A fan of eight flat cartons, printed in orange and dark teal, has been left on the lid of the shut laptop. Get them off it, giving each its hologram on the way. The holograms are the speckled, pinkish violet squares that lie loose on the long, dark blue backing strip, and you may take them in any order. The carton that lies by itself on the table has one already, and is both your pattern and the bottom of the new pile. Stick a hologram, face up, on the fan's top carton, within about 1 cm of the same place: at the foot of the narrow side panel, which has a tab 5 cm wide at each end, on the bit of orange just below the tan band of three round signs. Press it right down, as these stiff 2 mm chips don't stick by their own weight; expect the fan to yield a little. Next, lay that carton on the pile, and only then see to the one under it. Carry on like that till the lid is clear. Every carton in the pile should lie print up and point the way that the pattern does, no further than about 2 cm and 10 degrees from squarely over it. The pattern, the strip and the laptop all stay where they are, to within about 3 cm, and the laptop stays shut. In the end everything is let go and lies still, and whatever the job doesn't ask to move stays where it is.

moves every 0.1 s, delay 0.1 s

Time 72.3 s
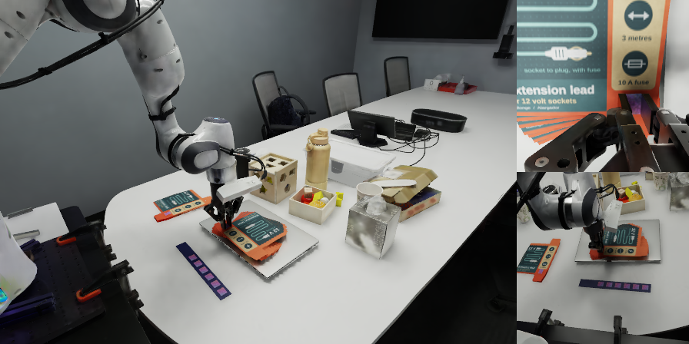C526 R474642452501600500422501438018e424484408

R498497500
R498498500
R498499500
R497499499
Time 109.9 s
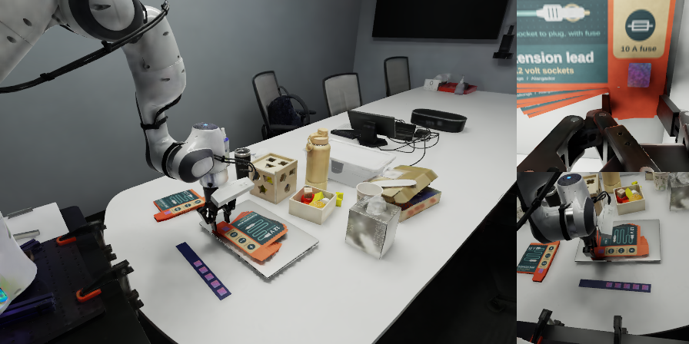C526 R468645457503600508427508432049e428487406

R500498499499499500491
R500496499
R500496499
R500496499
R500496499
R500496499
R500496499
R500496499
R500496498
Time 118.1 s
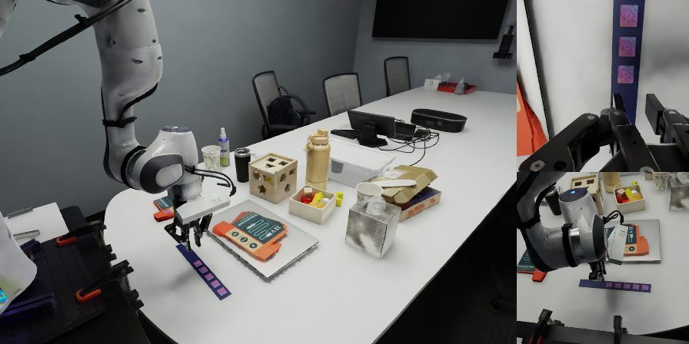C526 R453640422500600500422500438027e424473396

R506528497
R505521500
R505516501
R505512500
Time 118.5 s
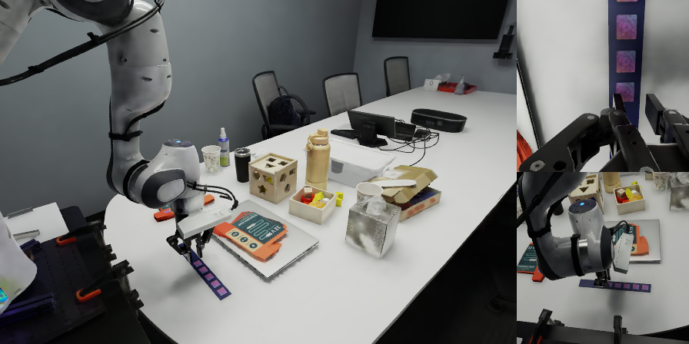C526 R454647420500600501421500439027e429479397

R505509500
R504508499
R504508499
R504509499
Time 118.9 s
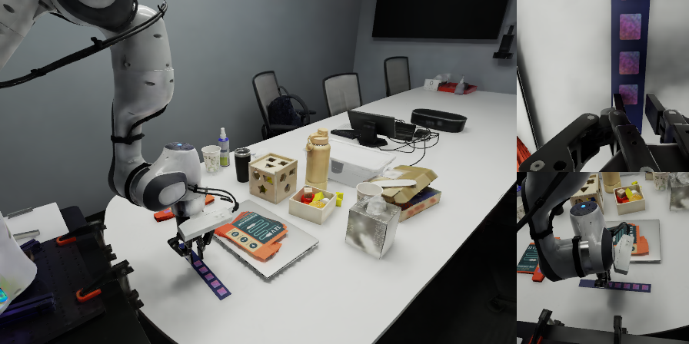C526 R454649421500600501421500439027e430481398

R503509498
R503509498
R503509498
R504509499
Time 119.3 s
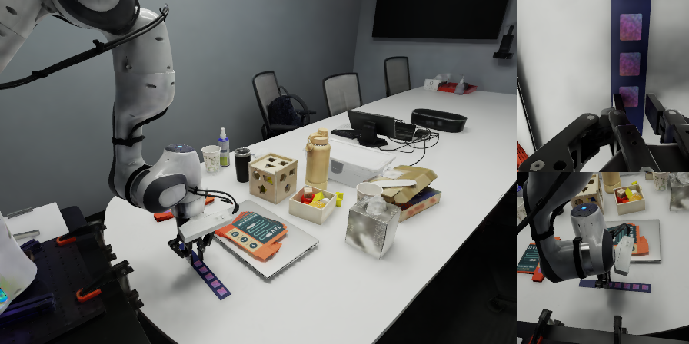C526 R454650420500600501421500439027e430482399

R504509499
R504507499
R503506499
R503505499
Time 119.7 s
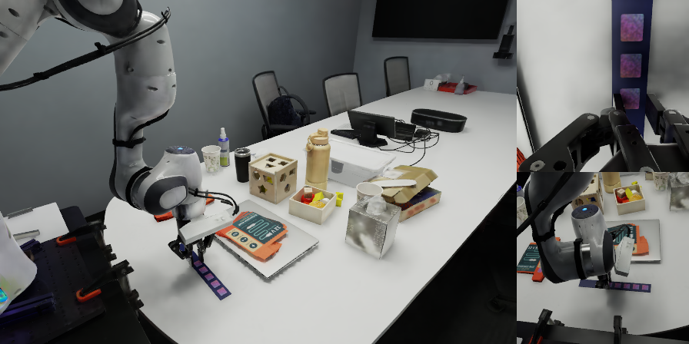C526 R454651420500600501421500439027e431483399

R503505499
R503504499
R503504499
R502503499
R501502499
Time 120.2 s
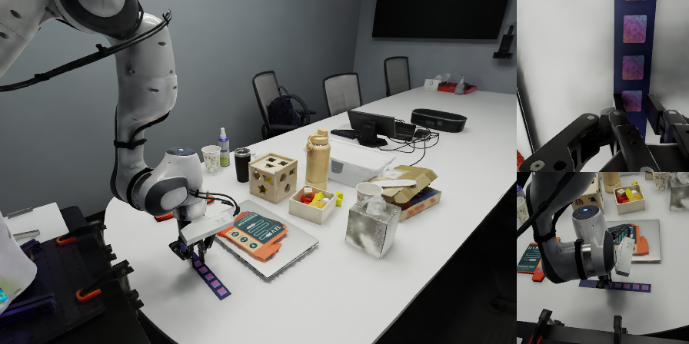C526 R455652420500600501421500438027e431484399

hold
hold
hold
hold
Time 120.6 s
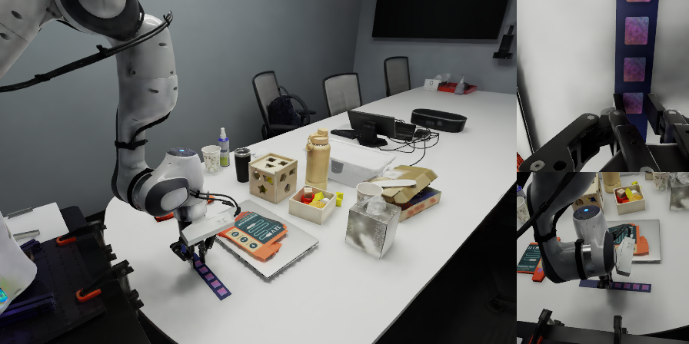C526 R455652420500600501422500438027e431484399

hold
R499500500500500501472
R499501500500500501472
R499501500500500501476
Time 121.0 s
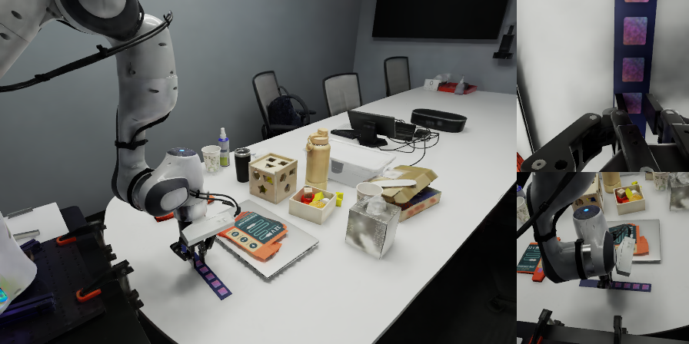C526 R455652420500600501422500438021e431484399

R499501500499500501482
R499499500499500501482
R499497500499500501482
R499489501
R500481502
R506467511500498500490
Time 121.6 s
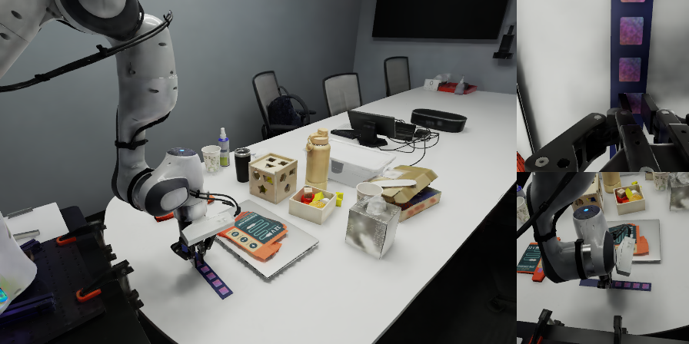C526 R455652420500600501422500438018e431484399

R511455519500497500490
R522449536500495499490
R530447548500493499490
R537458559500492499490
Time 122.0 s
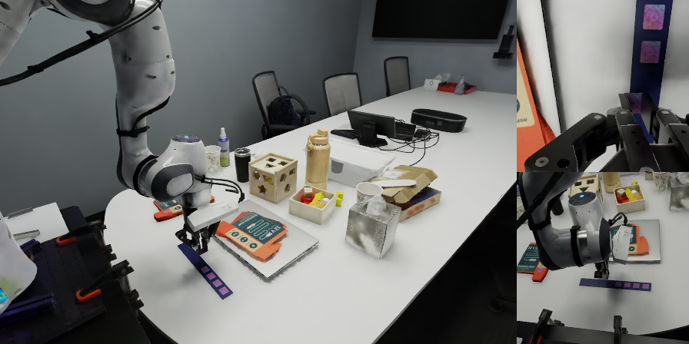C526 R459644428500600502424502435018e429479397

R540471563500491498490
R535488552500493499490
R528502540499495500490
R519512525
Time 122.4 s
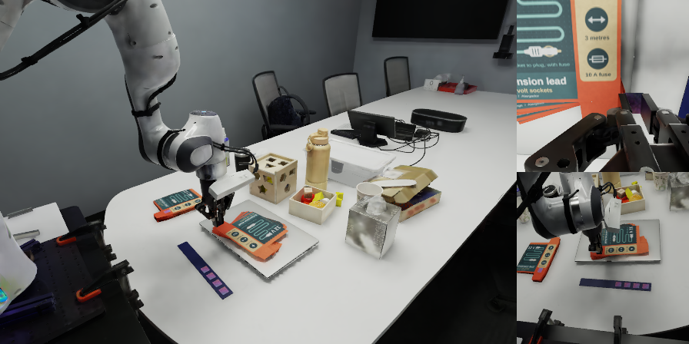C526 R469634447502600503429504430018e427476396

R513517515
R508516508
R505512504
R504507502
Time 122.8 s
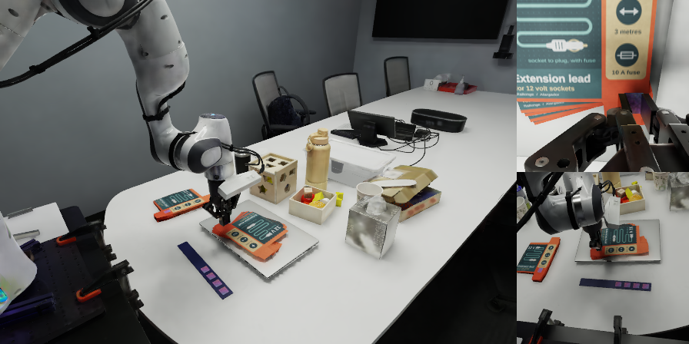C526 R473639452502600503430504429018e430481399

R503504501
R503502501
R503501501
R503501500
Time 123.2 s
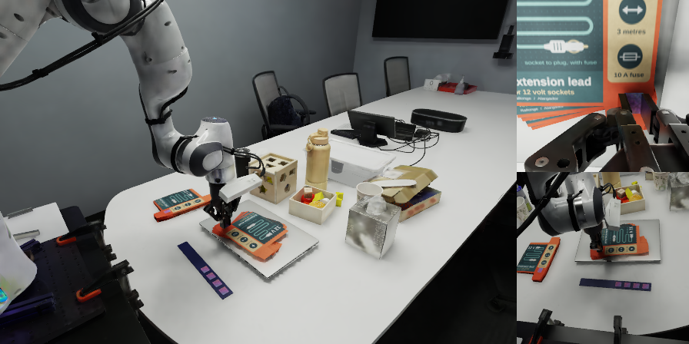C526 R473641452501600503430503429018e431484400

R503501500
R502501500
R502502500
R503502500
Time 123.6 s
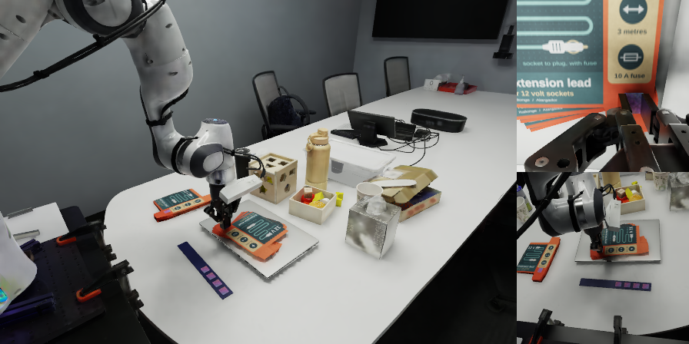C526 R473642452501600503430503429018e431484400

R503502500
R503500500
R504499500
R504498500
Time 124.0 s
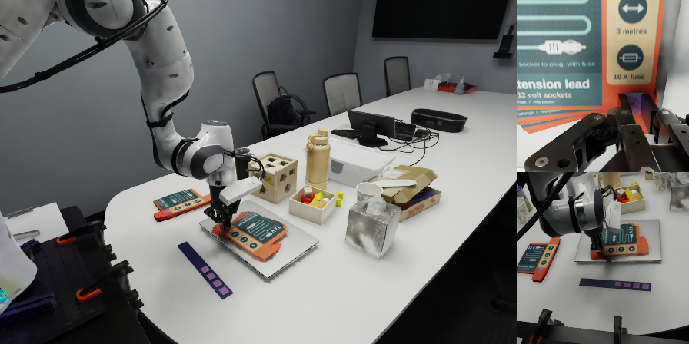C526 R473643452500600503430502429018e431485400

R504498500
R503498500
R502498499
R501499499
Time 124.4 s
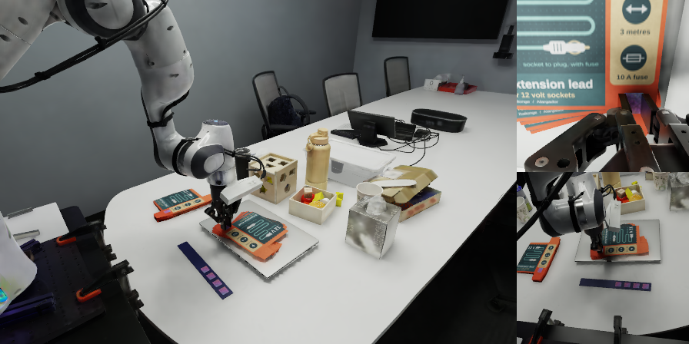C526 R473643452501600503430503429018e431485400

R501499498
R500499498
R500499498
hold
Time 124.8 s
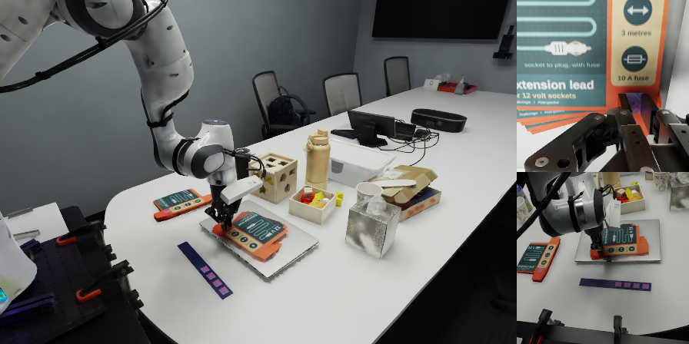C526 R474643452502600503430503428018e431485401

hold
hold
hold
hold
hold
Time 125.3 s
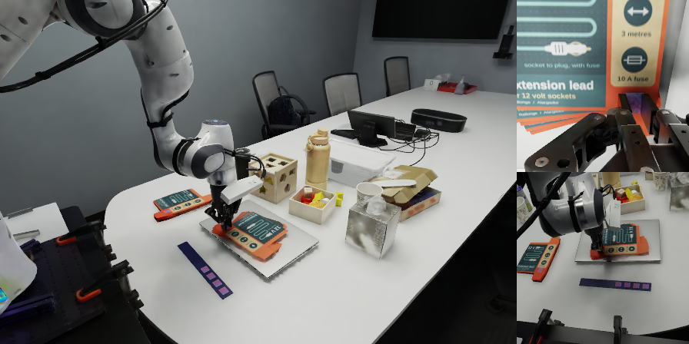C526 R474643452502600502431503428018e431485401

hold
hold
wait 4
R500500500500501500514
R500502500500501500510
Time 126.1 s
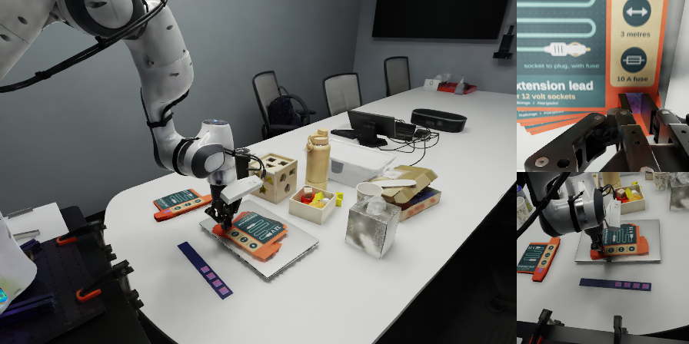C526 R474643452502600502430503428018e431485401

R500501500500500500510
hold
R500498500
R500495500
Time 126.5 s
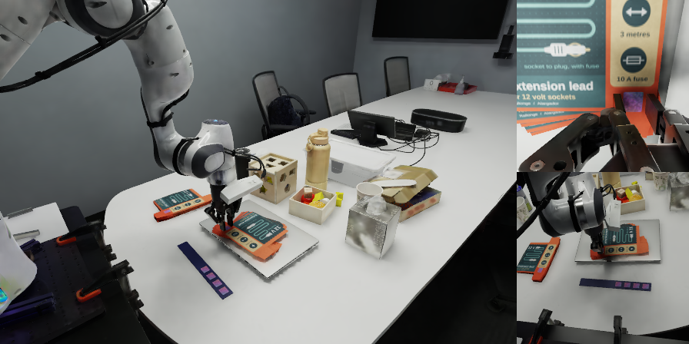C526 R474643452502600502430503429028e431485401

R501491500500500499500
R501487500
R501487499499500498500
R499488498
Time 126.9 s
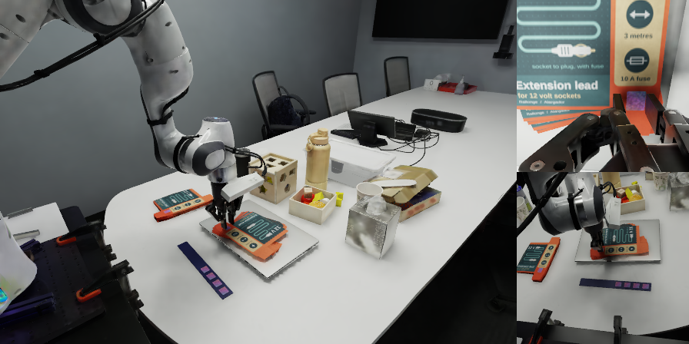C526 R475641453503600502430503429028e430484400

R498491497498500498476
R497495497498500499476
R496499498498500499480
R496501498499500500490
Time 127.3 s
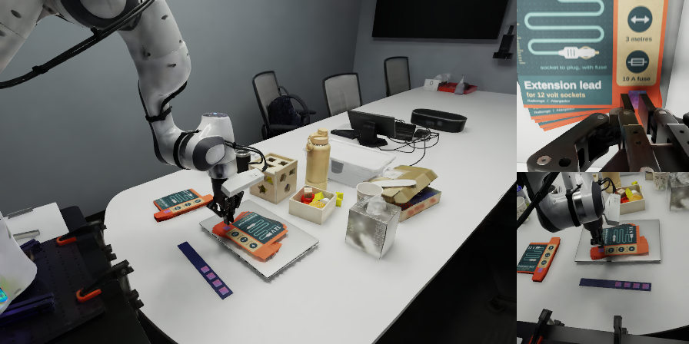C526 R476638452504600501430503429009e429482400

R496504498
R497506498
R497508498
R497510499
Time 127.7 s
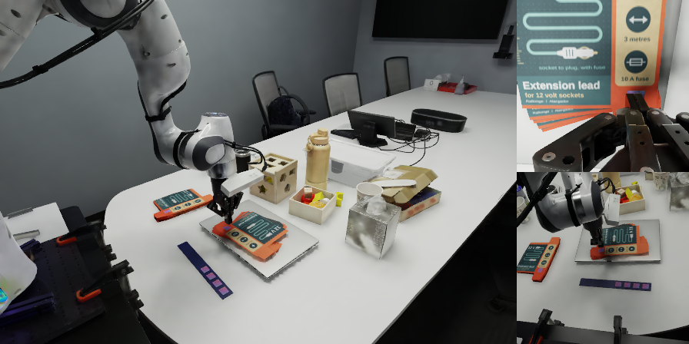C526 R475638452504600500430503429004e429482401

R497512500
R497513501
R498514502
R499515503
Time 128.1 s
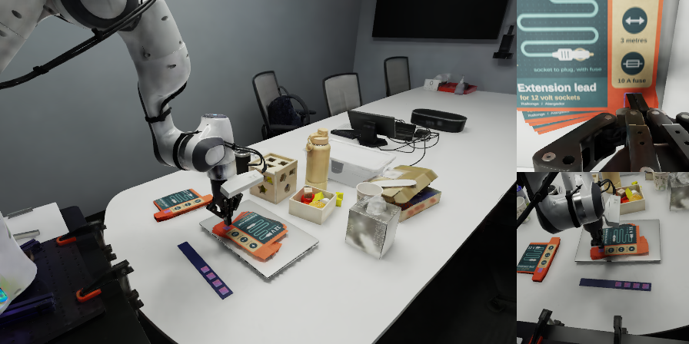C526 R475639451504600500430502429004e429482401

R501515504
R502515505
R503515506
R504516507
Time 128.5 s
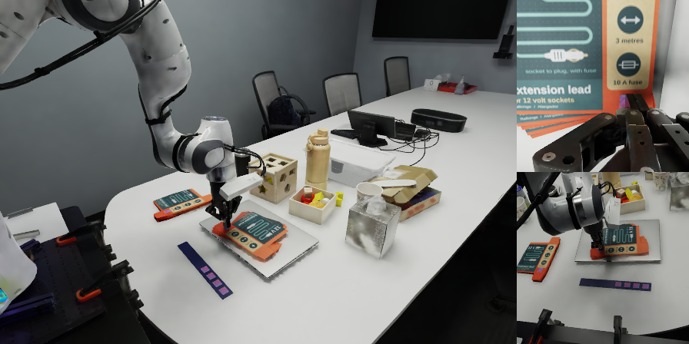C526 R474641451503600499430501429004e429483401

R502516506
R500516504
R499515503
R499514503502499498496
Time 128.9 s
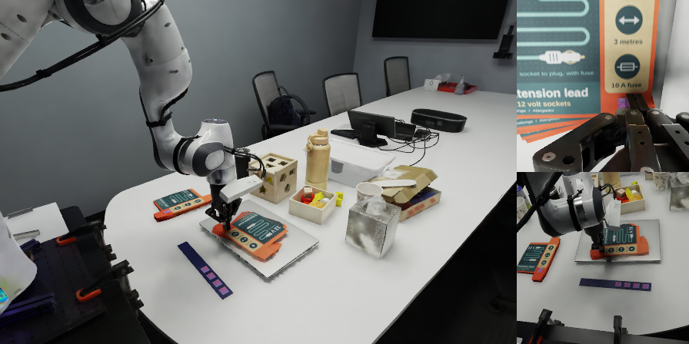C526 R474643450503600498430500429004e430485402

R500512504502499498514
R500510505502499498500
R500509506503500498500
R500509506503500498491
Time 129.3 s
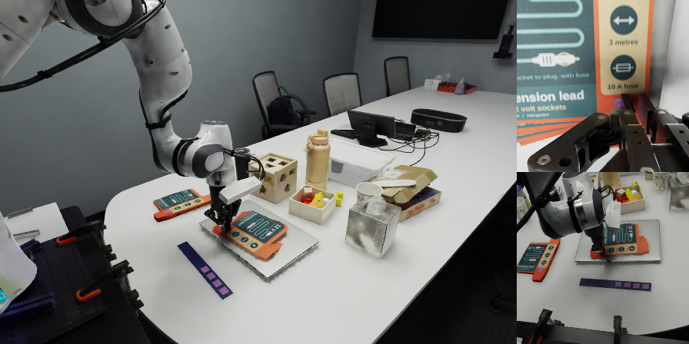C526 R474644450503600497430500429015e429485403

R501509506503500498486
R499509504502500499489
R498508501
R497508501
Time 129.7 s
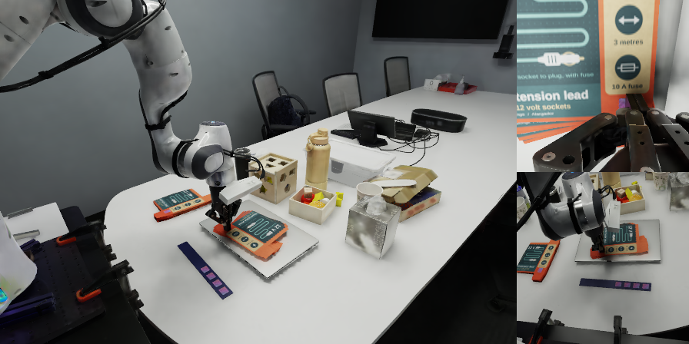C526 R474644451505600499430503429004e429486403

R497508501
R498498501
R499489500
R499483500
R499477500
R493479506502499502540
R487482511503499503540
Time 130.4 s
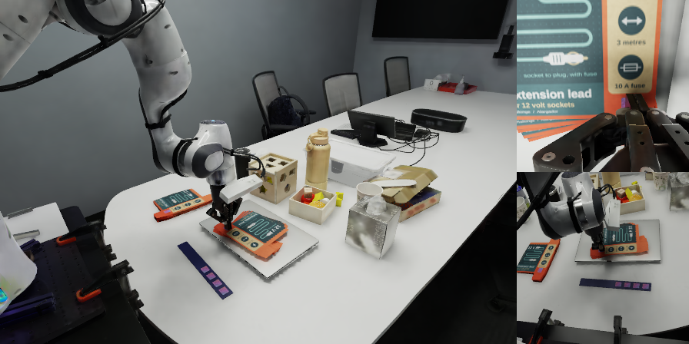C526 R475643452505600500430504429005e429485403

R483491514504499505540
R483499514504499505540
R486504511503499505540
R490508508503499504536
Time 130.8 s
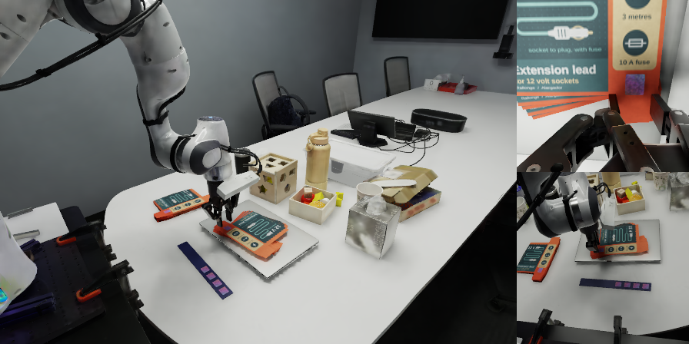C526 R471641456503600503431505428041e429484402

R494508506502499503526
R498508506502499502516
R501505507502500502507
R502504507
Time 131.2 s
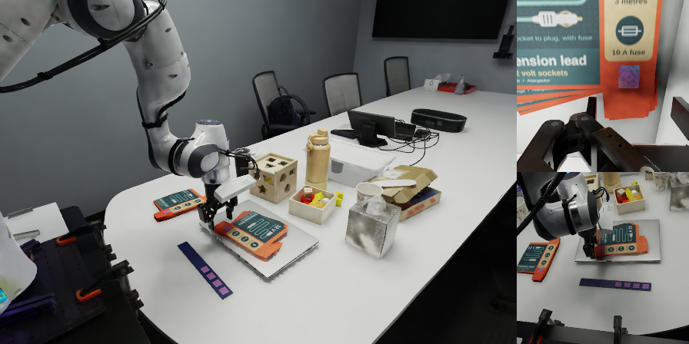C526 R468644456501600503431503428072e430486403

R503502507
R503502507
R503501506
R502500506
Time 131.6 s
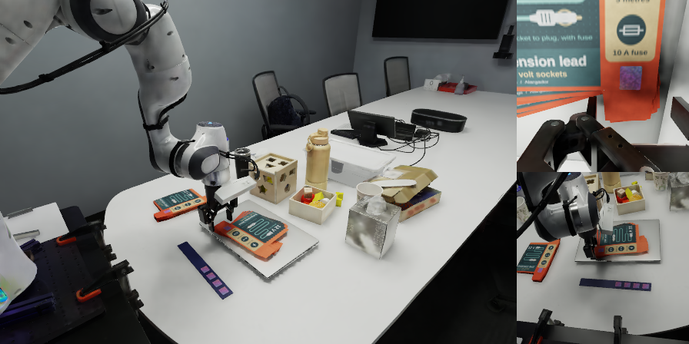C526 R468646456501600503431503428072e430487403

R502499506
R502499506
R503498506
R503498506
R502499505
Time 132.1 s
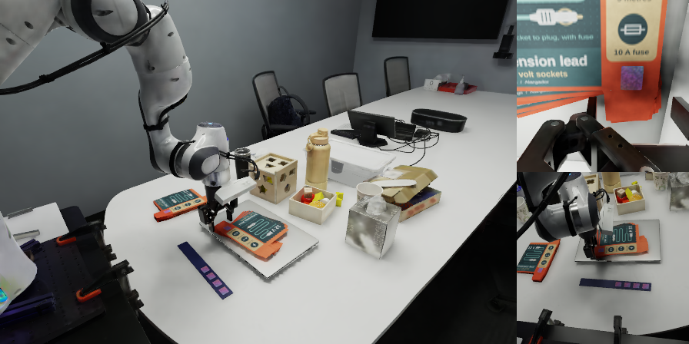C526 R469646457501600504431503428072e431488403

R501499503
hold
hold
hold
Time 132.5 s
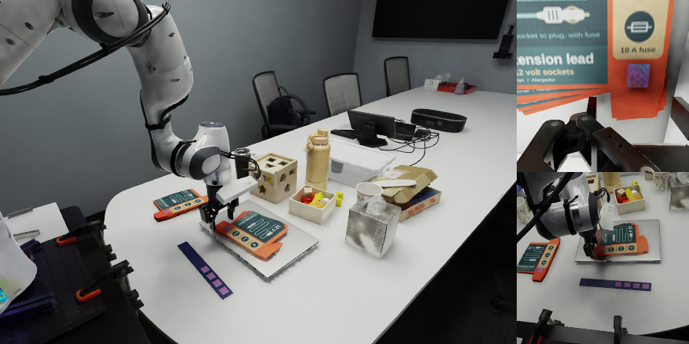C526 R469645458500600505430504428072e431488403

hold
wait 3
R500501499
R500502499
R500502499500500500468
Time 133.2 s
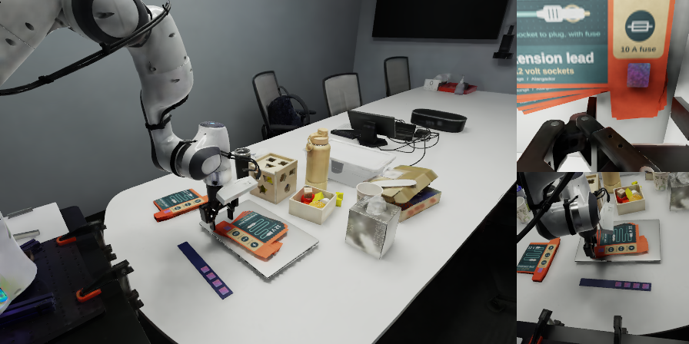C526 R469646458500600505431504428072e431488402

R500501500500500500468
R501501500500500499471
R501500500500500499482
R501500500500500499491
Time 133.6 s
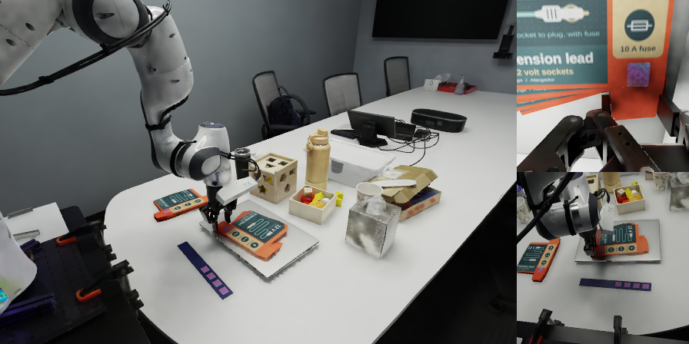C526 R469646458500600505431503428049e431488403

R501500500500500499491
R501500500500500499491
hold
hold
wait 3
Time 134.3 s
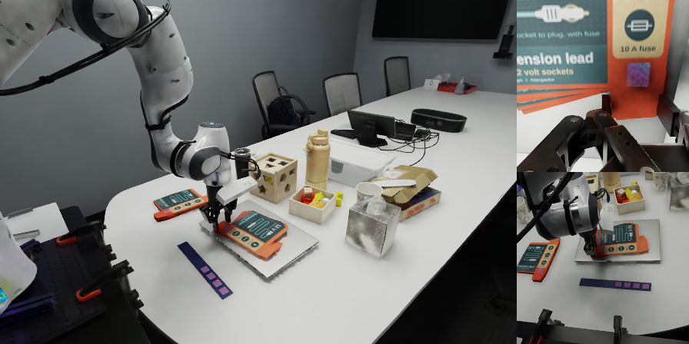C526 R469646458500600505431504428049e431488403

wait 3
R500498499
R500496499
R500496499
R500496499
R500496499
R500496499
R500496499
R499496499
R499496499
R499497499
R498497499
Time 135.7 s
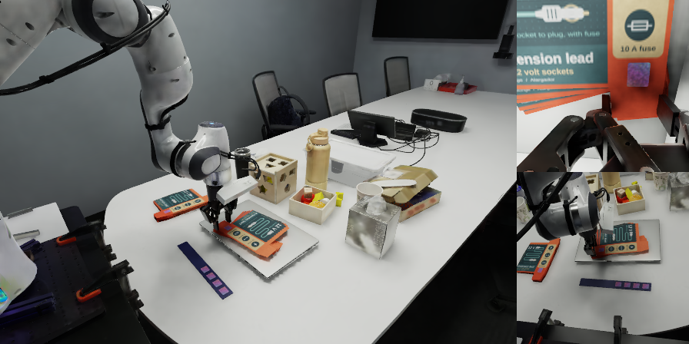C526 R469646458501600505431504428049e431488403

R498498498
R498499498
R498499499
hold
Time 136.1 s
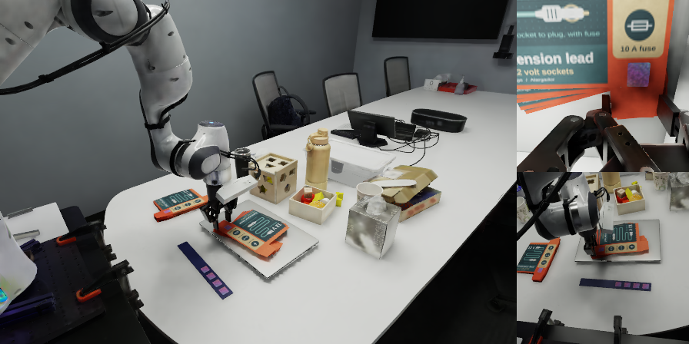C526 R469645458501600505431504428049e431487403

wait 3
R498492501
R496484503
R484474508500497501490
R473467512499494501490
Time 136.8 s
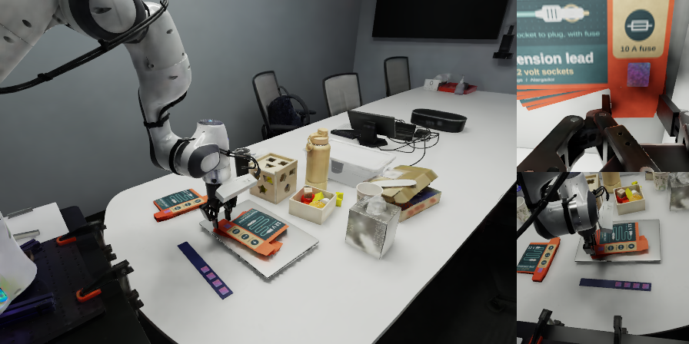C526 R469643459501600506431505428049e430486402

R455466511498482502490
R442467507497471503490
R434474504496461503490
R432479502495455503490
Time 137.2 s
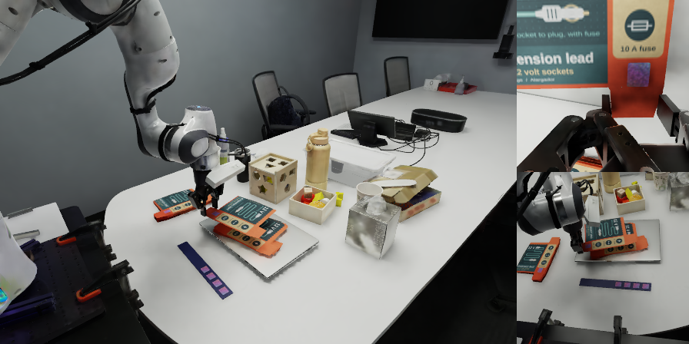C526 R456634464498600505444503418049e425478401

R435487503495452503490
R438492506495451502490
R443499511495451502490
R447504515495451501490
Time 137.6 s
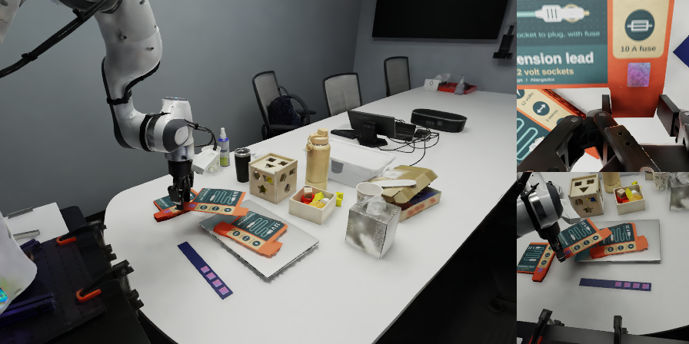C526 R435630465494600499485498401049e421473401

R455510518495451501490
R462516521495451500490
R469524526496456500490
R473531531497462500490
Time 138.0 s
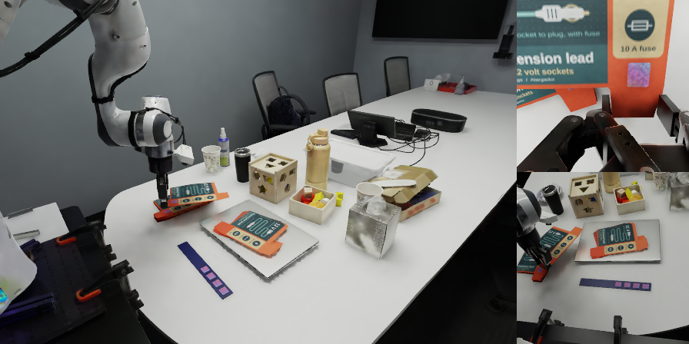C526 R420631468496599491532492406049e417474405

R478535531498473501490
R481536529498483501490
R488534524499490501490
R494531520499494500490
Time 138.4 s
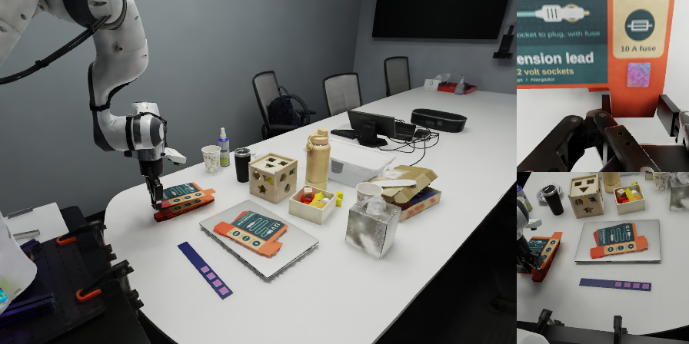C526 R411637474498599488554491416049e415480412

R500527515500495500490
R502523513500496500490
R503520511500497500490
R503517511500497499490
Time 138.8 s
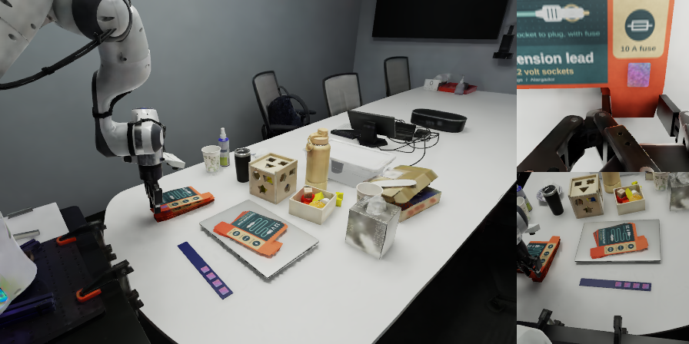C526 R409642476498599487556491418049e416485416

R504515510500497499490
R503514510500497499490
R503513509
R503512509
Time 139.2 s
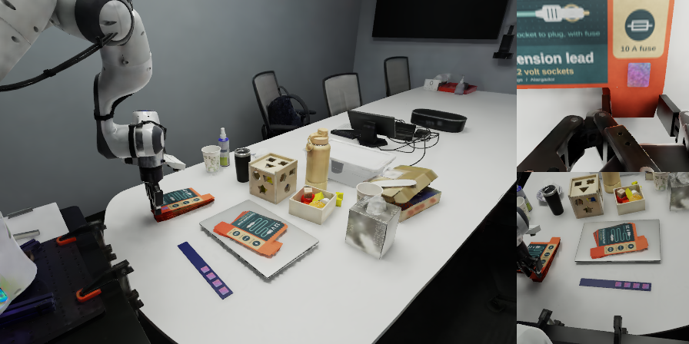C526 R409644477498599487556490418049e416486417

R503511508
R503510508
R503510508
R503510508
